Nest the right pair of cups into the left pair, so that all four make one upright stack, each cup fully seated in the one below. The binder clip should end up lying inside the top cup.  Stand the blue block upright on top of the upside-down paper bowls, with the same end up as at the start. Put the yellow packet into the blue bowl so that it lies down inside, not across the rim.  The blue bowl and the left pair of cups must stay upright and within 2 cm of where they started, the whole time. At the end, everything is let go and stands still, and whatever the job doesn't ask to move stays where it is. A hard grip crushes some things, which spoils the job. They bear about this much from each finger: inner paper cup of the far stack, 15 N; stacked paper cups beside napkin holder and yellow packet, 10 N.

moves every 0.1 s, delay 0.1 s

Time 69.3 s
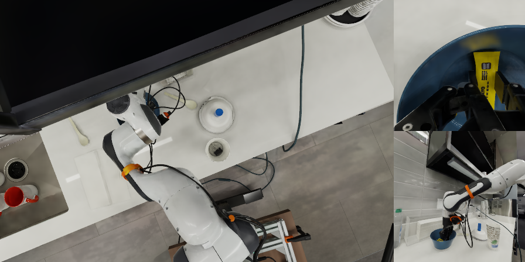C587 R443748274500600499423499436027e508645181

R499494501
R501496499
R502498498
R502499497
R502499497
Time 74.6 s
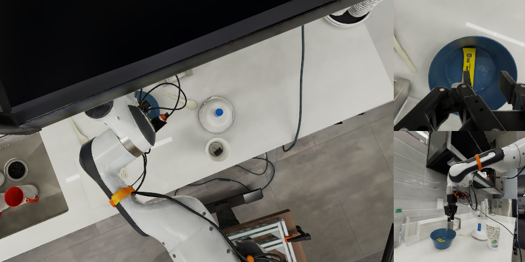C587 R446709268500600500424500435039e513629170

hold
hold
hold
hold
hold
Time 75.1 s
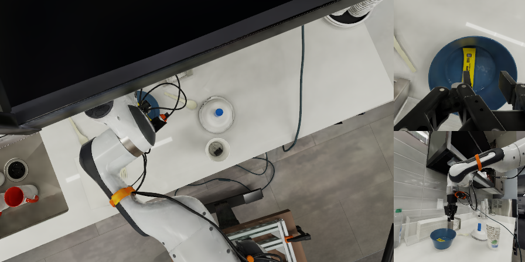C587 R446709268500600500424500435039e513629170

done
